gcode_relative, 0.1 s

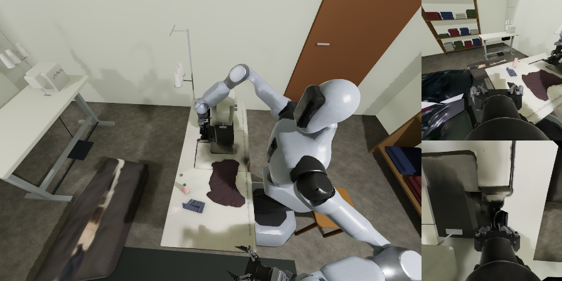R 490 -441 41, -5 -13 -99, 100 1 -5, 27. L 294 448 286, 74 -30 -60, -37 -93 1, 90. Camera 378 507 1152, 4 -60 -80, -100 -7 0

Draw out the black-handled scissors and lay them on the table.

T1 G91 G1 X-0.4 Y0.4 Z-3.4 A0.0 B0.0 C0.0 S26.2
